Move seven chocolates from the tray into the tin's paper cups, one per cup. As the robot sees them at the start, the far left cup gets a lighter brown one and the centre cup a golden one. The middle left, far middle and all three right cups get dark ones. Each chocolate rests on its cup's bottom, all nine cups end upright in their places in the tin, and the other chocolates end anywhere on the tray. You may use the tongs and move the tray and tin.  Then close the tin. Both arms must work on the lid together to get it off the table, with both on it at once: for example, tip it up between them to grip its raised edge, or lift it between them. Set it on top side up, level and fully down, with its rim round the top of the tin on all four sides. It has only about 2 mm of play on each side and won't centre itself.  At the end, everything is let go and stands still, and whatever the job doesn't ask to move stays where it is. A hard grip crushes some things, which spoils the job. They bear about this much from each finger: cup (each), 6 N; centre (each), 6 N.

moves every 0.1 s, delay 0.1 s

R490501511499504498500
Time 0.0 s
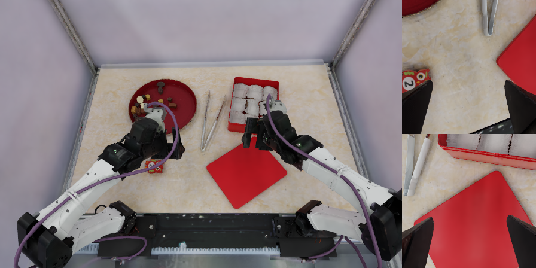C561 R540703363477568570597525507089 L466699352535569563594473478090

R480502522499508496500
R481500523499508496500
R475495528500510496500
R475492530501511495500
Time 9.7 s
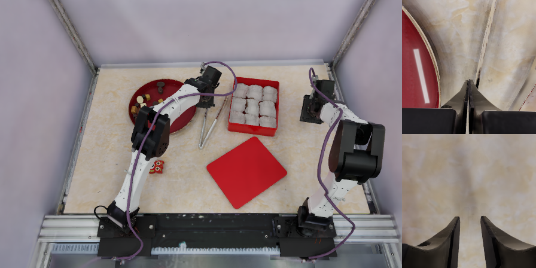C561 R600728397513583555597499478026 L494731418502584554599504490000

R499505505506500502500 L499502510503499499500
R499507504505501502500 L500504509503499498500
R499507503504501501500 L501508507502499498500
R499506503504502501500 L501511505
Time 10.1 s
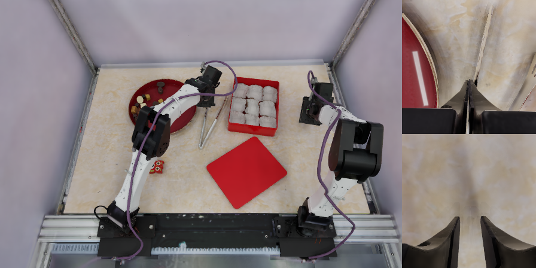C561 R600731398513582556597499478026 L495731420503583556599503490000

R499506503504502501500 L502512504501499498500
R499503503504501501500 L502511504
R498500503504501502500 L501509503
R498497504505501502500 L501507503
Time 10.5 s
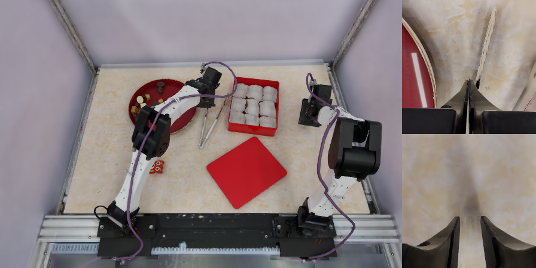C561 R600733397515582555597498477026 L495732420503582557599503490000

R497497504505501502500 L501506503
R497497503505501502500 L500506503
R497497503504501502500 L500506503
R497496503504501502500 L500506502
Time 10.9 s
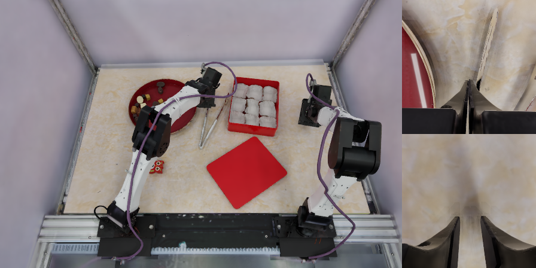C561 R600734397515582556597498477026 L496733420504582557599502490000

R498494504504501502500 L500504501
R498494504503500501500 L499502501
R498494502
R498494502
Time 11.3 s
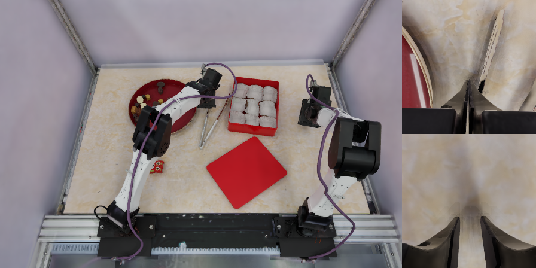C561 R600734398515581557597500475026 L496734421504582557600502490000

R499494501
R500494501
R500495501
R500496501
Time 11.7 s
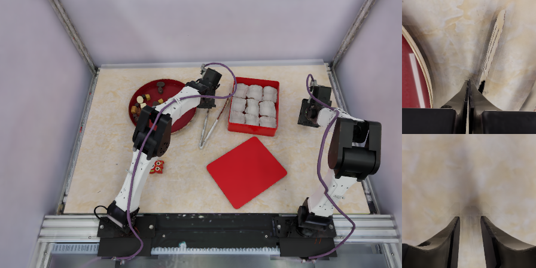C561 R600733398514581558597500476026 L496734421504582557600501491000

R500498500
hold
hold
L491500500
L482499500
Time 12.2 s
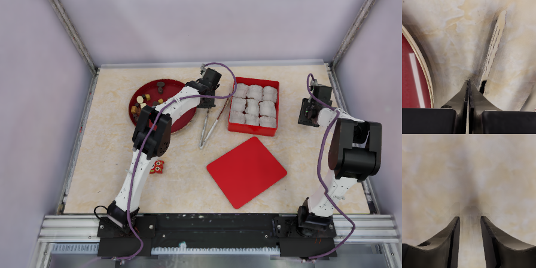C561 R600733398514580558597501476026 L496734421504582557600501491000

L472499500
L500500500
L500500500
L503500500
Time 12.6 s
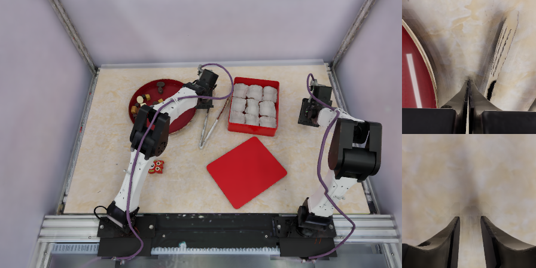C561 R600733398514580558597501476026 L494735421505582557600499492000

hold
L501500497
L501500497
L500500497
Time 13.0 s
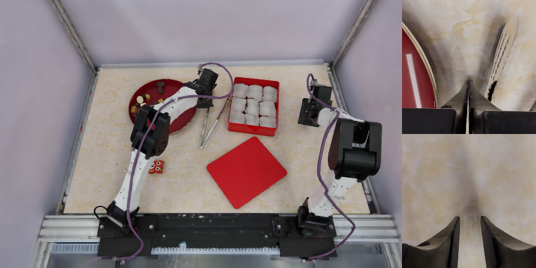C561 R600733398514580558597501476026 L494736422505582557600499492000

L500500497
L500500497
L501500498
L501500498
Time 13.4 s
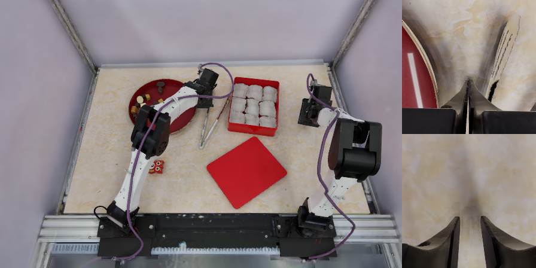C561 R599733398514580558597500476026 L493736422504582557600500492000

hold
hold
hold
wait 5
L497492500500500499500
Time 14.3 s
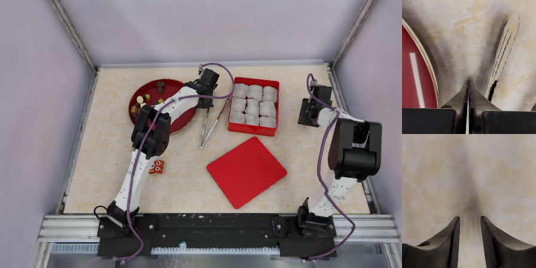C561 R599733398514580558597500476026 L493735421503582557600502492000

L493485500
L486480501501501498500
L480475502502502497500
L473475503503503496500
L467474507505502494500
L463474512507500493500
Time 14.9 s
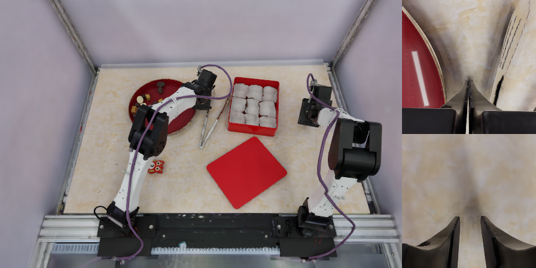C561 R599733398514580558597500476026 L490736419504584555599502489000

L464474514508500494500
R499485500501499500500 L463474515508499495500
R497470499502498500500 L462474515508499496500
R497471500 L471474514508499496500
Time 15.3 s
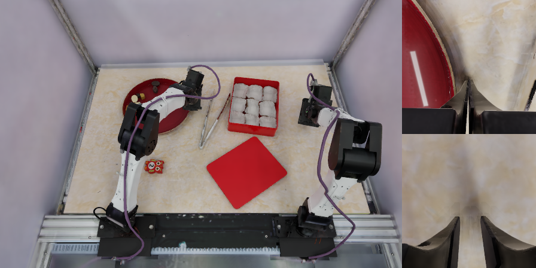C561 R599732398514580558597500476026 L481735419507584554599499488000

R489467499502493501500 L471474513508499497500
R481471496499487503500 L472475513508499497500
R480482492496486503500 L475475512507499497500
R473484491497482503500 L471475512507499497500
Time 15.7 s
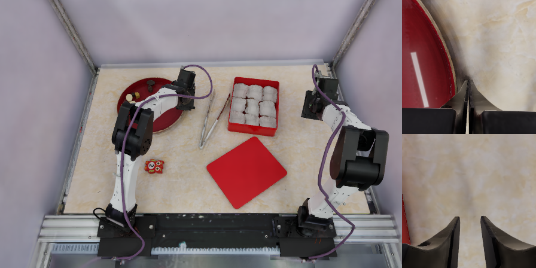C561 R599719399512577562598501480026 L475735419508583555599499487000

R468487491498478503500 L467476512507498498500
R463490489498474503500 L466476510507498498500
R461491491498472503500 L467476511508498498500
R462491492499472503500 L481471511508499498500
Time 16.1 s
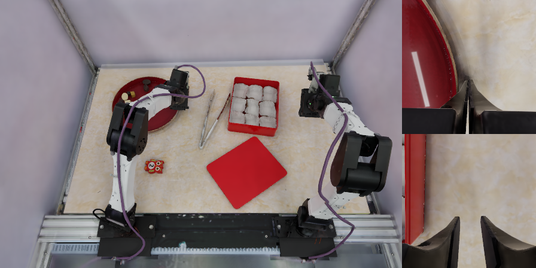C561 R592714397499578563600503498026 L468735419508584554599499487000

R461492492499472504500 L495466511508499497500
R461492491500471504500 L505459505505498498500
R461491491500471504500 L510453499503497499500
R461492491500471504500 L513440497503496498520
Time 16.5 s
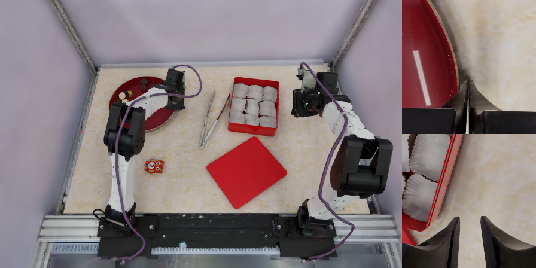C561 R583710396482577561597505522026 L465734419507584554599500488000

R461493491499471504500 L517432494504496498520
R469497492499478504500 L512440495504496497518
R469501491498478504500 L517451490501498498522
R469505490496477504500 L522465484498500498520
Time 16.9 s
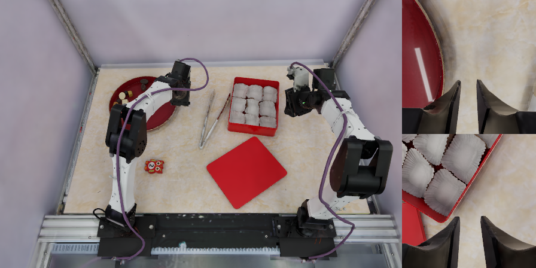C561 R574706395467576556590506544026 L471724416507585552599500486022

R473506491496480504500 L520474486497500499515
R470508492495479504500 L526486482495502499522
R469514490493479505500 L527496481493503500521
R472517490492481504500 L521502484493502500515
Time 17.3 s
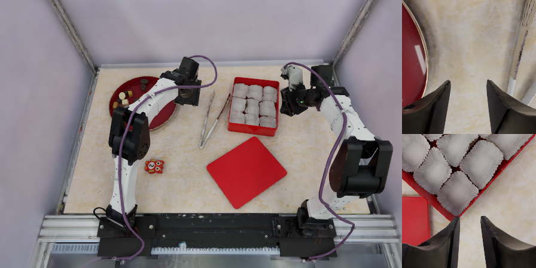C561 R569703394458575551581506558026 L479718411509587548598501482052

R470514489493479505500 L526505481492503499521
R469511488494478505500 L530502478491504499520
R472509490494480505500 L528496483493503497515
R469508489494479505500 L533493481493504497500
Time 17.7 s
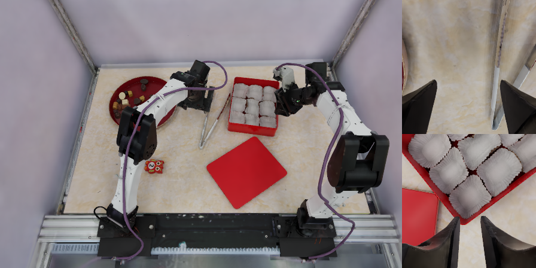C561 R563702393449575543570508571026 L487720406508591541597502475079

R469508487494478506500 L534495477492505497500
R472509487494481505500 L527497480493503498500
R470508486494479506500 L526510481493503498500
R469507486493478506500 L522519483493502498500
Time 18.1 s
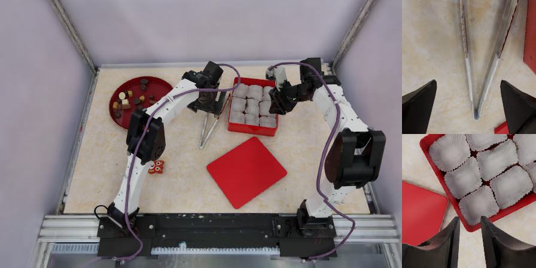C561 R556700392441573534557508582026 L497720400511593535595501468080

R472508488493480506500 L517520490495500497500
R472509486493481505500 L514521498498499496500
R474510484492482505500 L511518504501498494500
R474509485493483505500 L510517508503497494500
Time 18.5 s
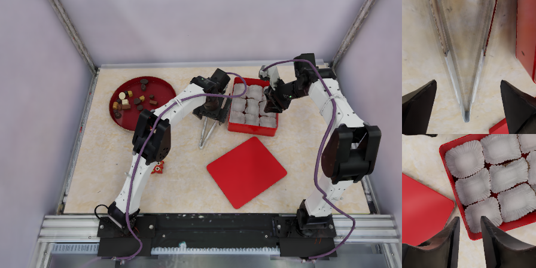C561 R551698391436572525543508590026 L501726396511595529593500464080

R476509487493485505500 L509516508503497494500
R479511487493486504500 L507511509503497495500
R482510489493487504500 L504510509503497496500
R483511491493488503500 L501509507503497497500
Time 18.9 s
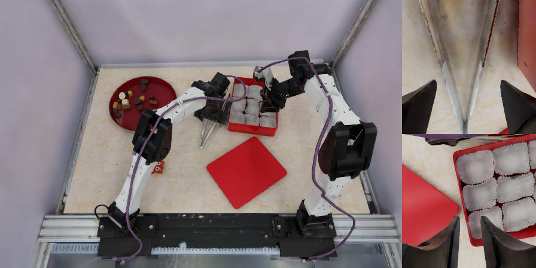C561 R546696390433572518532507595026 L502731397513594531593499465080

R483511491493488503500 L498511506502497499500
R483512491493489503500 L496510505502497499500
R483511490493489503500 L495507507503497500500
R485512490492491503500 L495506507503497499500
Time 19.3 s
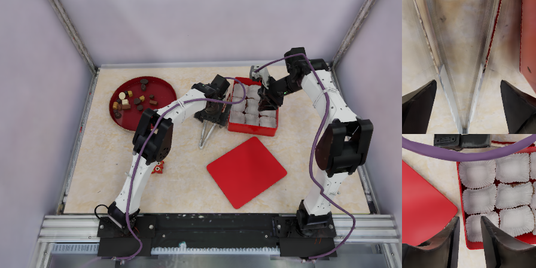C561 R544695391432572513524505597026 L502734397512594531594499465080

R488513490491493503500 L496502508503497499500
R489515490491495504500 L498499508503497499500
R490516490491496504500 L498498508503497499500
R490516491491497504500 L498498508502497499500
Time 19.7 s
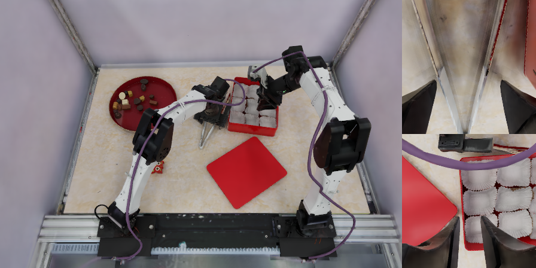C561 R543694391432572511520504598026 L501735397512594531594500465080

R490516491491497504500 L498498508502497498500
R492515492492498503500 L498498507502498498500
R494510493494498502500 L500498505
R497504495497499501500 L499498504
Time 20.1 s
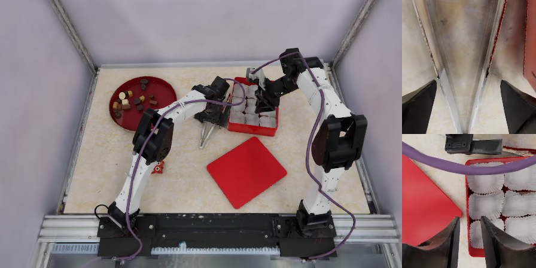C561 R541697389430571505517510598026 L502735398512594532594500465080

R499502496 L497499502
R500502498 L497499501
R501502499 L497499500
R501501499 L498499500
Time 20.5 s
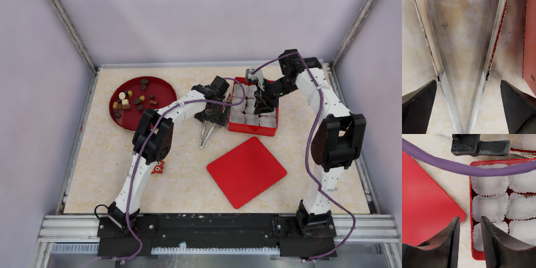C561 R540697388429570503517512598026 L502735398513593533594500465080

hold
L500498499
L500498499
L500498499
L501497500
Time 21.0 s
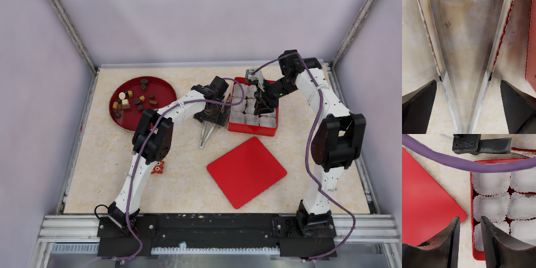C561 R540698388429571503517513598026 L501736398512594533594500466080

L501497501
L501497501
L501497500
L501497501
L501497501
L501497500
L501497500
L500497501
L500497500500500500460
L501497500500500500460
L501497500500500500460
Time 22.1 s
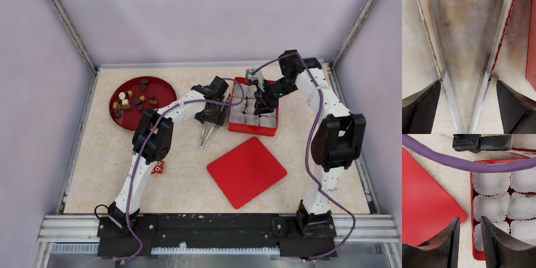C561 R540698388429571503516513598026 L501736398512594533594500466056

L501497500500500500465
L501497500500500500468
L501497501500500500482
L501498501501500500495
